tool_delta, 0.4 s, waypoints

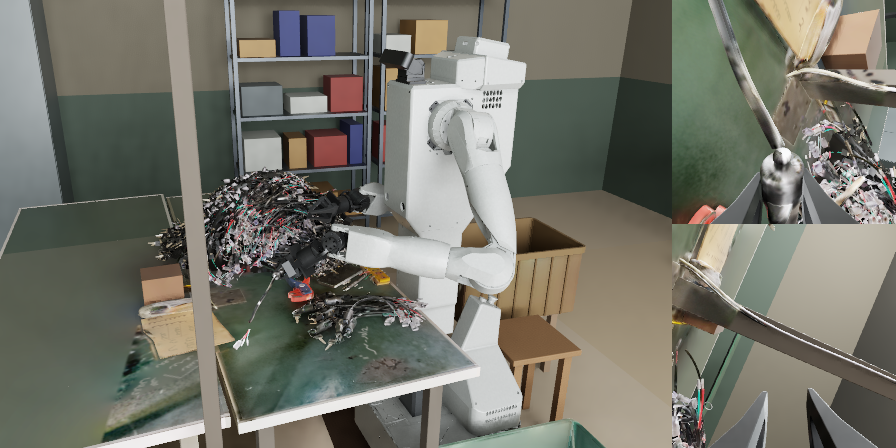R -82 635 1840, -76 3 -65, 25 -91 -34, 24. L -167 737 1591, -78 59 21, -52 -80 29, 23. Camera 881, 0 34 94, 100 0 0

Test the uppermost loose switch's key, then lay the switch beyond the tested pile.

R500500500500500500499 L540428536504510489477
